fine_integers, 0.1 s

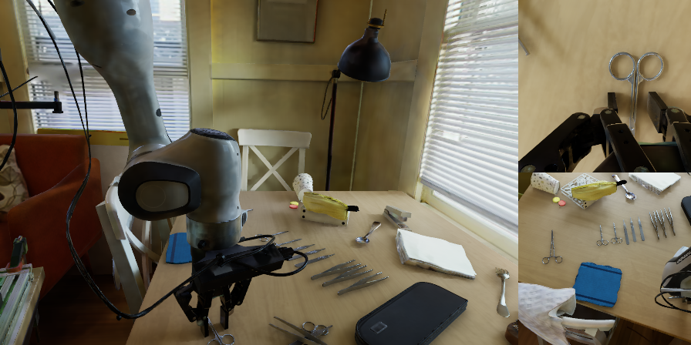R 405 -117 12, 0 0 -100, -100 -8 0, 31. Camera 252 -579 432, 43 86 -27, 90 -44 3
40500,-11730,1224,-23010,21317,30,3077

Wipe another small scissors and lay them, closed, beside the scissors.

40415,-11699,929,-23005,21334,-13,3105
